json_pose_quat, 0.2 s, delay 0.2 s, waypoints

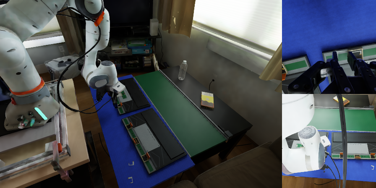R 374 121 93, 3 0 -100, 22 97 1, 27. Camera 236 -642 856, 30 69 -66, 92 -40 0
{"arm": {"position": [0.374, 0.121, 0.093], "rotation": [0.014, 0.112, 0.994, 0.004], "gripper": 0.027}}

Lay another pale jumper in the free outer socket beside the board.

{"arm": {"position": [0.381, 0.184, 0.100], "rotation": [0.000, 0.102, 0.995, 0.001], "gripper": 0.000}}
